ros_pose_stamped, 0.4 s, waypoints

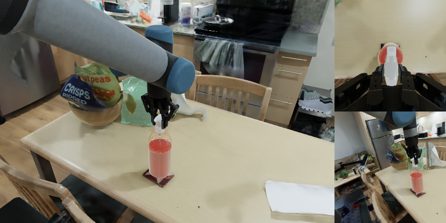R 564 -3 255, 0 0 -100, -9 -100 0, 29. Camera 2 -348 719, 73 41 -54, 50 -87 1
pose: {position: {x: 0.5637, y: -0.0027, z: 0.2552}, orientation: {x: -0.999, y: 0.044, z: 0.002, w: 0.001}}
gripper: {position: 0.0290}

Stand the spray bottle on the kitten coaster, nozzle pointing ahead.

pose: {position: {x: 0.5595, y: 0.0005, z: 0.2538}, orientation: {x: -0.999, y: 0.034, z: 0.002, w: 0.001}}
gripper: {position: 0.0000}
